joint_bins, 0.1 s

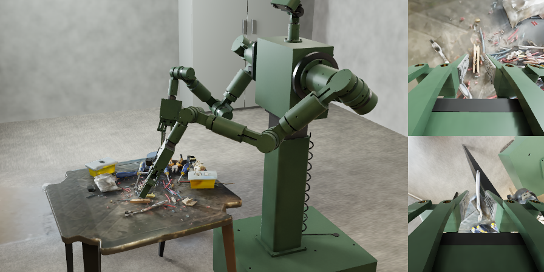R joints 125 -83 76 101 27 -117 -21, 428 -379 43, 21 22 -95, -72 69 0, 33. L joints -128 -116 127 -58 7 76 -27, 646 72 45, 46 -16 -88, -32 -95 0, 33. Camera 992 1674 860, -32 -88 -34, -94 34 0

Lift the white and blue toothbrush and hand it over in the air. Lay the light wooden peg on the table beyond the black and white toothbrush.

128 128 128 128 128 128 128 97 128 128 128 129 129 127 126 102
